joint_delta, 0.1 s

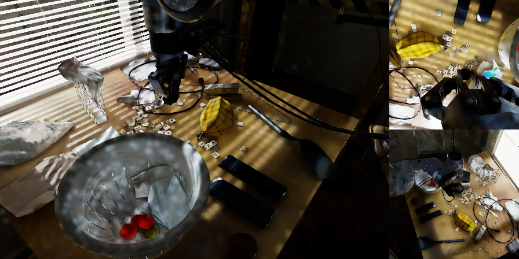R joints 11 31 -16 -97 9 127 4, 669 -32 178, -1 0 -100, 20 98 0, 31. Camera 477 476 529, 19 -74 -65, -97 -26 1

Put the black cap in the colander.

R529484505492494492541469
